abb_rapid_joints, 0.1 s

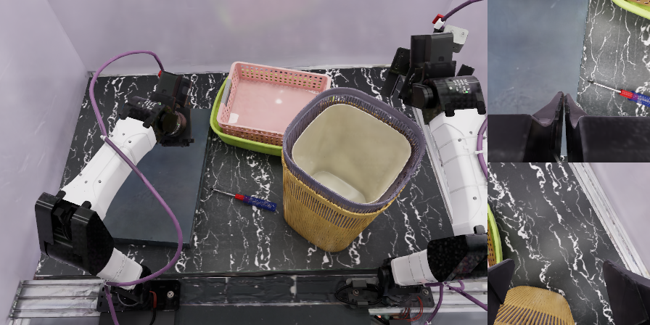R joints 3 80 95 -56 26 19, 353 -343 330, 71 -39 -58, -46 -89 3, 92. L joints -22 86 81 -53 -11 -18, 334 194 198, 55 -1 -84, 0 -100 1, 3. Camera -193 23 952, 52 2 -85, -1 -100 -3
T_ROB_R: MoveAbsJ [3.5,80.3,95.1,-55.7,25.7,18.7], vmax, fine, tool0;
T_ROB_R: g_MoveTo 91.9;
T_ROB_L: MoveAbsJ [-22.2,86.4,80.9,-53.0,-11.3,-18.5], vmax, fine, tool0;
T_ROB_L: g_MoveTo 3.3;

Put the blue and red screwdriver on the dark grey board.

T_ROB_L: MoveAbsJ [-26.2,99.8,84.4,-48.8,-8.0,-15.7], vmax, fine, tool0;
T_ROB_L: g_MoveTo 3.1;
